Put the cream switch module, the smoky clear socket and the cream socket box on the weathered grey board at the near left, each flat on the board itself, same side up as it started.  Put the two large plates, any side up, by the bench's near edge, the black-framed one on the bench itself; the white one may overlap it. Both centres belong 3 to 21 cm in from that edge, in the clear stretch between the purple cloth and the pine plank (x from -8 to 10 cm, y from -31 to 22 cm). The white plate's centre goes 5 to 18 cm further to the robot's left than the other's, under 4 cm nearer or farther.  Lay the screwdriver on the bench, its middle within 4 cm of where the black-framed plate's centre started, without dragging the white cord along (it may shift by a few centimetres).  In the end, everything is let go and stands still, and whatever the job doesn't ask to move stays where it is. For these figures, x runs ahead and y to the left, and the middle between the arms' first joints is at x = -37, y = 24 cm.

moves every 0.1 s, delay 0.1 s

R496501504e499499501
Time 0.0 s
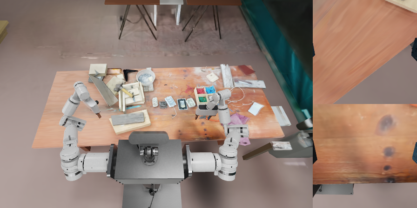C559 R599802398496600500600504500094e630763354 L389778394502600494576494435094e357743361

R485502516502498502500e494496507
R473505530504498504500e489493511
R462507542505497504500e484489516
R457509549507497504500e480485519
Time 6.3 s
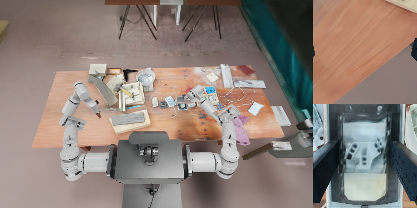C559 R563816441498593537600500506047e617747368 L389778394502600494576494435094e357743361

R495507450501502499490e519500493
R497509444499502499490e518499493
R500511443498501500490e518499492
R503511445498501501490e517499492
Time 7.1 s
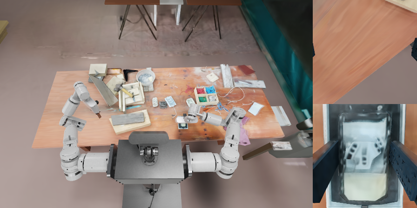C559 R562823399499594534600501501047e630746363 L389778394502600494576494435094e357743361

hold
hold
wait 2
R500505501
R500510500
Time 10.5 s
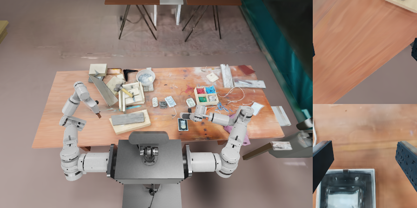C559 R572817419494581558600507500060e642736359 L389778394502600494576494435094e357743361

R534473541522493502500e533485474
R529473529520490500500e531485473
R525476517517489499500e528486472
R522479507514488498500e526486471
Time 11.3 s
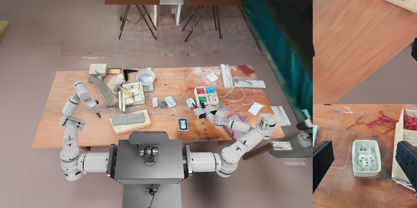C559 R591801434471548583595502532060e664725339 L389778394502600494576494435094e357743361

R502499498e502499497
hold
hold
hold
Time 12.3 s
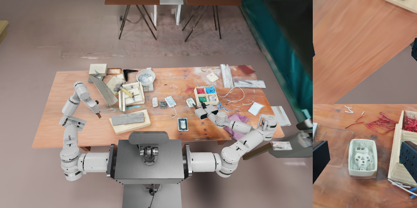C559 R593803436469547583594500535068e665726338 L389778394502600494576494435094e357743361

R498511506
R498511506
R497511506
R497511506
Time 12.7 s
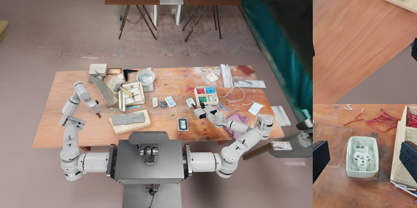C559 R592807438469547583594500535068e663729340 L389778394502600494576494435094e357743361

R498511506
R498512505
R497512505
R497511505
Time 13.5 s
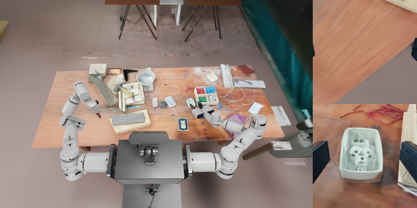C559 R590816443469547583594500535068e659737343 L389778394502600494576494435094e357743361

R498511505500499500500
R497512505
R497512505
R498512505
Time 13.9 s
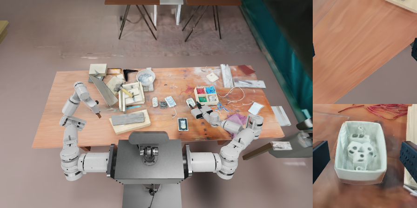C559 R589821445469547582594500535068e656741344 L389778394502600494576494435094e357743361

R498511505
R497510504
R498508503
R499506502
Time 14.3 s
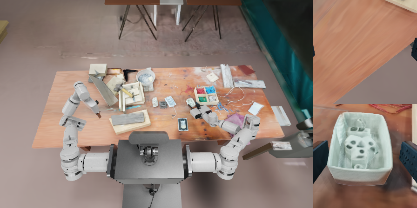C559 R588826447469547582593500535068e654744345 L389778394502600494576494435094e357743361

R499504502
R499502501500500500460
R499500500500500500460
R500500500500500500460
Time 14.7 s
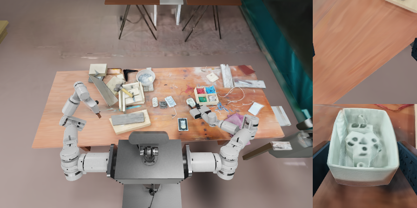C559 R588827448469547582593500536057e653746345 L389778394502600494576494435094e357743361

R500500500500500500460
R500500500500500500460
R500500500500500500460
R500497500
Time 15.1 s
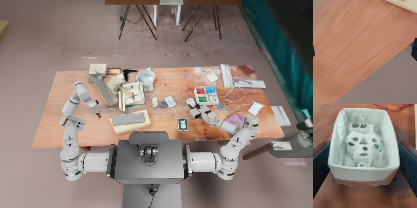C559 R588827448469547582593500536056e653746345 L389778394502600494576494435094e357743361

R500494500
R500490500
R500487500
R500486500
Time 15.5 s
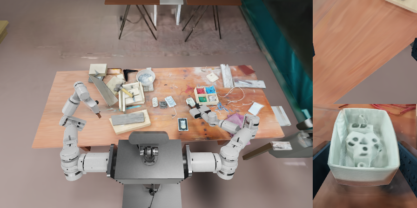C559 R587824448468547582593501536056e654743346 L389778394502600494576494435094e357743361

R499486500
R499485499
R499486499
R498487499
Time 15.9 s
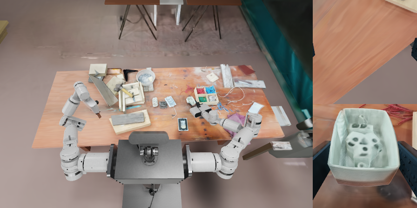C559 R586818447468547582593501536056e655739347 L389778394502600494576494435094e357743361

R497486499
R497486498
R498486498
R498486498
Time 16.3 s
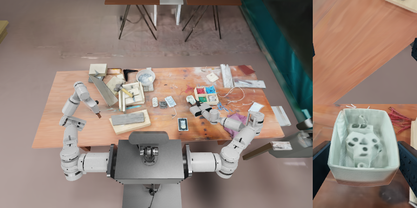C559 R585813446468547582593501536056e656734347 L389778394502600494576494435094e357743361

R497487498
R496487498
R496487497
R498492498
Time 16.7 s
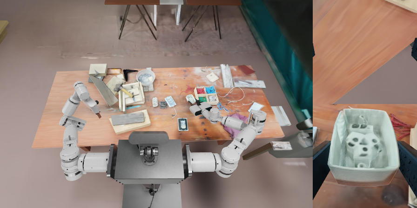C559 R584807445468547582593501536056e657731348 L389778394502600494576494435094e357743361

R500498500
hold
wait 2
R496500501e498501502
R483502504500497499490e492504509
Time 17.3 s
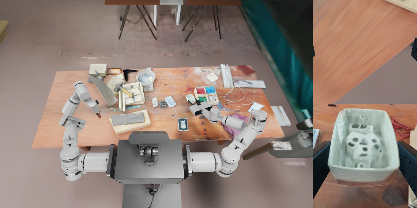C559 R583806445468547582593501536056e656730349 L389778394502600494576494435094e357743361

R465504507500494499490e483508517
R446504509500493499490e473512525
R429505508500491498490e463515530
R414505504500488499490e454516532
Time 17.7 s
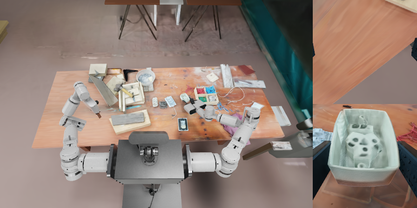C559 R567807448462548579590498544056e648733356 L389778394502600494576494435094e357743361

R401503499500487499490e446516532
R390500492499486499490e438516530
R386496483499485500490e433514525
R378492472499484501490e428513520
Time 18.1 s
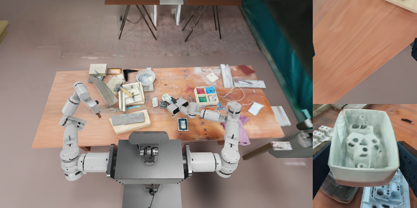C559 R524808447449549571580496560056e624740368 L389778394502600494576494435094e357743361

R377488461499484501490e425511513
R380484452499484502490e425508506
R390481446499484502490e430504500
R397478440499484502490e433502494
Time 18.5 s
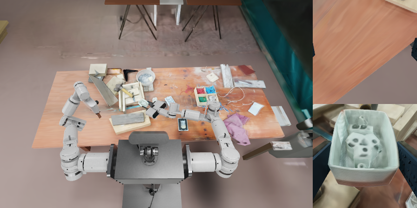C559 R474803429433549556563497578056e594744372 L389778394502600494576494435094e357743361

R411477441499486502490e441499491
R423477442498488502490e448498488
R440480450498490502490e459497488
R458485462499493502490e471497490
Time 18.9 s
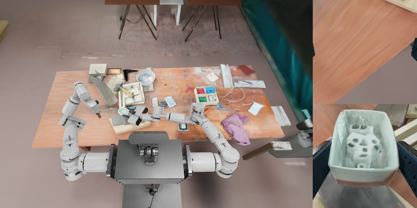C559 R439793405422548541546499589056e570744369 L389778394502600494576494435094e357743361

R475490477500496501490e483498494
R491496491e494499498
R498499498
hold
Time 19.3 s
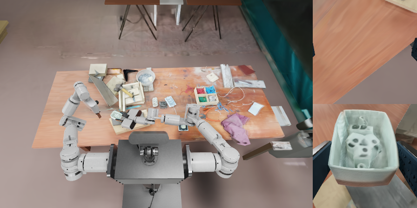C559 R429790396419547536541500591056e562743366 L389778394502600494576494435094e357743361

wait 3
R498506500
R496511499
R497513498
R497513498
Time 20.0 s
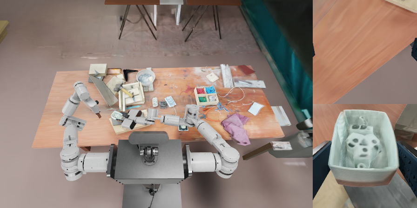C559 R429793397420547537542501591056e562745365 L389778394502600494576494435094e357743361

R497513499e498515492
R497512499e498516491
R498514499
R499514499
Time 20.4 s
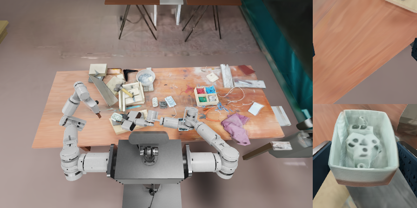C559 R428799396420547537542500591056e560749362 L389778394502600494576494435094e357743361

R499513499
R499513500
R499513500
R499513499e499513491
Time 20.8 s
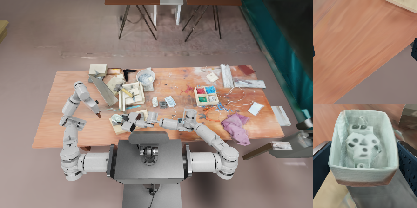C559 R428804396420547537542501591056e559752360 L389778394502600494576494435094e357743361

R499511499e500514491
R500510500
R500506500
R500504500
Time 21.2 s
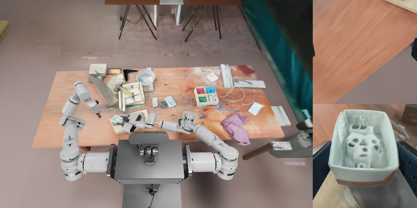C559 R427809396420547537542500591056e559756357 L389778394502600494576494435094e357743361

R500502500500500501514
R500500499500500500514
R500500500500500500511
hold
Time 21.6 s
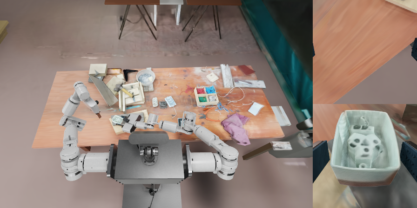C559 R427810396420547537542501591069e559757357 L389778394502600494576494435094e357743361

hold
hold
R500497500
R500494500
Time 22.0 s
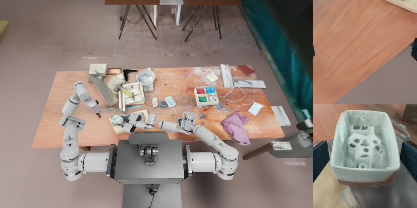C559 R427809395420547537542501591069e559757357 L389778394502600494576494435094e357743361

R501491500
R501489500e504505499
R502489500e504506498
R502489499
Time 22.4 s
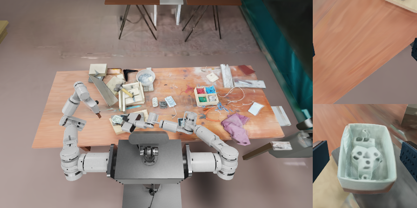C559 R427805395419546536541501591069e560757357 L389778394502600494576494435094e357743361

R502490499
R503490499
R504490499
R504490499
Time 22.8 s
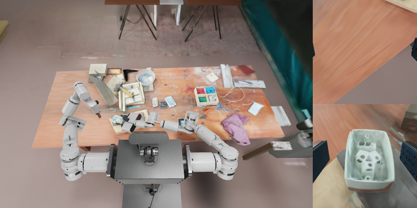C559 R428801394419547536541501591069e561757358 L389778394502600494576494435094e357743361

R504489499
R504490499
R503494500e503504499
Re501505497
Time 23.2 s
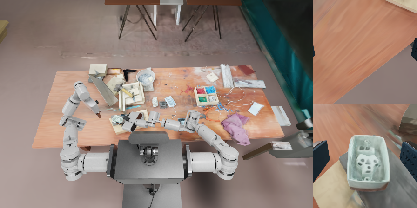C559 R430796394419547536541501591069e563756359 L389778394502600494576494435094e357743361

hold
hold
hold
R505502510500502498500e501498502
R523507538500507494500e504496505
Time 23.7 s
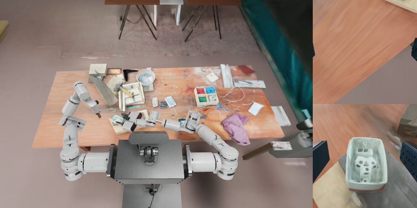C559 R430796394420547537542501591069e564757359 L389778394502600494576494435094e357743361

R548514572499514490500e509494508
R574519596497520486500e513491511
R598520603494524483500e515488514
R615518594490525482500e517485515
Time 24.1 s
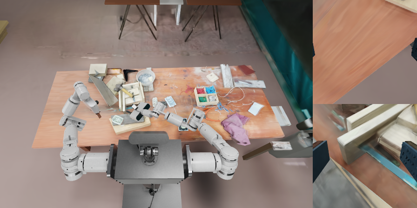C559 R454803427439561551561494579069e568754363 L389778394502600494576494435094e357743361

R628517579486524483500e519483516
R627514556482522486500e521482516
R617510533480520490500e520481515
R597505513481516495500e520483513
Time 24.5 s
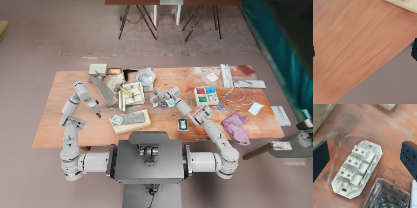C559 R506811457475583549582492556069e575747369 L389778394502600494576494435094e357743361

R574501500483511498500e517485510
R553499495486508500500e513487508
R529498495492505501500e507492505
R511499498497502500500e502497502
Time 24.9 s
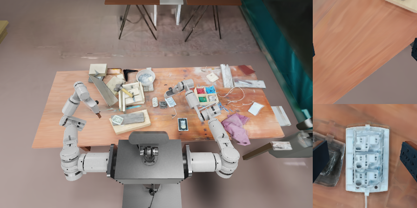C559 R536811458485594532590500544069e582742373 L389778394502600494576494435094e357743361

hold
hold
hold
hold
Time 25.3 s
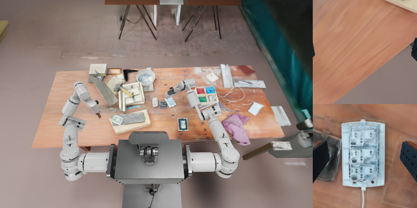C559 R537811458485594531590500543069e583741374 L389778394502600494576494435094e357743361

R500504499500500500493
R500508498500500500493
R500510498
R500512498
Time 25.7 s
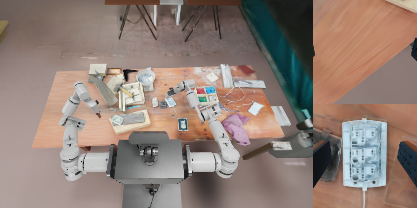C559 R537813457485594530590501543064e583742373 L389778394502600494576494435094e357743361

R500512498
R501512498
R501512499
R500512499
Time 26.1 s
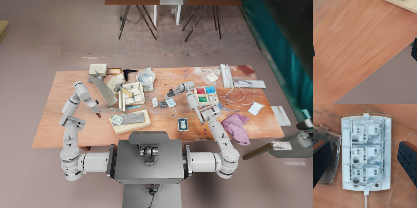C559 R537818457485594531590501543064e583744372 L389778394502600494576494435094e357743361

R500512499
R500512500
R500512500
R500512500
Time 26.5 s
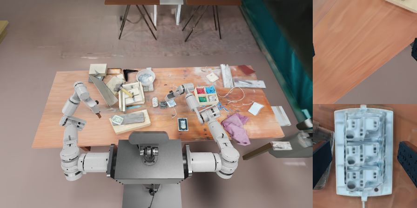C559 R538823456485594531590500543064e582746372 L389778394502600494576494435094e357743361

R500511500
R500509500
R500506499
R500504500
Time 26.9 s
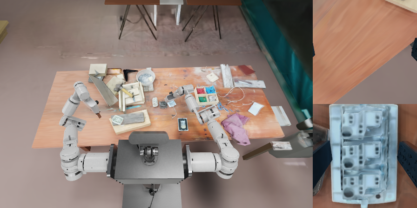C559 R538827456485594531590500543064e581746371 L389778394502600494576494435094e357743361

R500502500500499500460
R500500500500499500460
R500500500500500500460
R500501500500500500460
